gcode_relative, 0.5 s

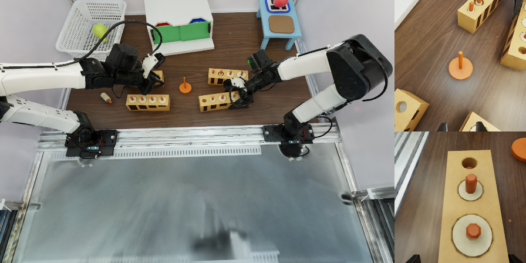R 149 -170 40, -13 74 -66, 99 14 -4, 74. L 183 113 134, 39 -62 -68, -85 -53 -1, 23. Camera -291 -23 746, 39 -1 -92, -3 -100 0

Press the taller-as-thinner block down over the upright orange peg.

T1 G91 G1 X-0.3 Y0.4 Z-9.1 A-0.2 B0.0 C-0.1 S74.9
T2 G91 G1 X0.0 Y0.0 Z0.0 A0.0 B0.0 C0.0 S23.7
